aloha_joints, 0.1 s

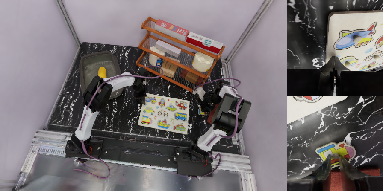R joints -23 102 60 -50 -23 -85, 282 -386 28, 13 36 -92, 89 -45 -5, 11. L joints -37 130 96 -47 17 -39, 308 -12 19, -3 -32 -95, 1 -95 32, 0. Camera -165 -34 975, 48 3 -88, 6 -100 1
[-0.650, 2.265, 1.676, -0.816, 0.291, -0.675, 0.00, -0.396, 1.785, 1.052, -0.864, -0.395, -1.484, 0.13]

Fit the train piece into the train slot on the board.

[-0.657, 2.276, 1.661, -0.809, 0.251, -0.667, 0.00, -0.275, 1.614, 1.072, -0.946, -0.348, -1.189, 0.00]
